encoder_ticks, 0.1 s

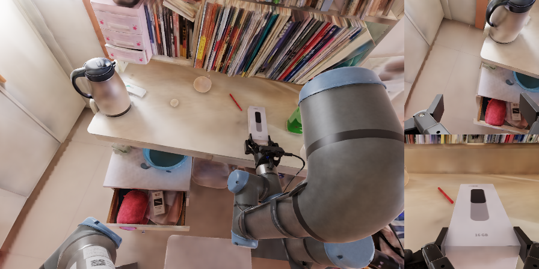R joints -19 -120 -143 -167 -14 249, 430 -332 50, 94 -23 -24, -24 -97 0, 75. L joints -44 -54 -111 -85 70 40, 376 447 416, 47 -2 -88, 1 -100 2, 88. Camera 57 42 770, 49 -15 -86, -17 -98 7
1834,681,419,149,1884,4876,75,1547,1431,790,1079,2839,2509,88

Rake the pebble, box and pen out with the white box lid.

1819,785,427,146,1868,4767,35,1547,1431,790,1079,2839,2509,88
